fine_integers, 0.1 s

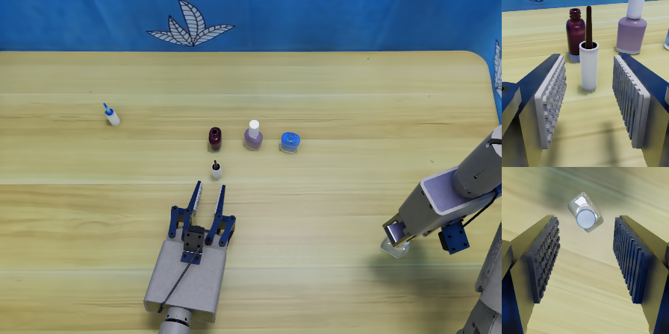R 400 -301 108, -7 -2 -100, -35 94 0, 35. L 474 -2 52, 93 -17 -33, -18 -98 0, 29. Camera 271 -55 777, 33 -2 -95, -1 -100 2
40035,-30091,10781,5391,-30158,171,3475,47427,-198,5174,24675,-2228,17610,2928

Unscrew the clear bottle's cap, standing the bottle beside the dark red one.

39898,-30171,9681,5537,-30169,172,3606,47427,-198,5174,24675,-2228,17610,3092
